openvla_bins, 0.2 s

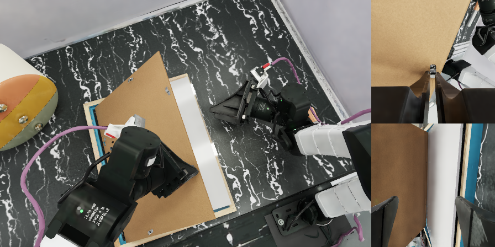R 88 -36 706, -91 -28 30, 26 17 95, 76. L 7 96 535, 48 -17 86, 61 -65 -46, 7. Camera 757, 0 -29 -96

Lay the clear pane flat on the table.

128 128 128 128 128 127 228 128 128 128 128 128 128 0
